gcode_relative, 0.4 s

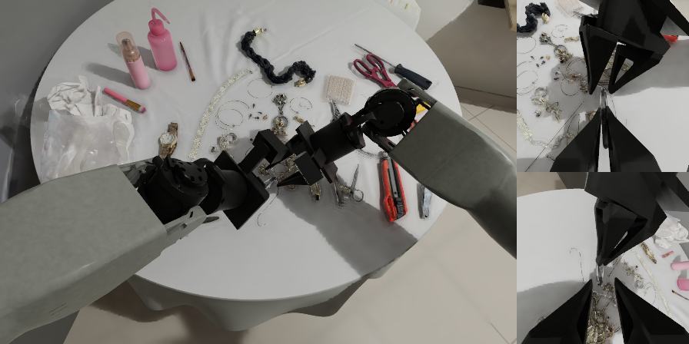R 511 129 58, -13 73 -67, 70 55 46, 34. L 485 163 57, 40 -52 -75, -81 -58 -2, 8. Camera 255 195 526, 49 -6 -87, -4 -100 4

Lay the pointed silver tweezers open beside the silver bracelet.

T1 G91 G1 X-1.0 Y6.2 Z-5.1 A0.0 B0.0 C0.0 S33.3
T2 G91 G1 X0.0 Y0.0 Z0.0 A0.0 B0.0 C0.0 S5.3
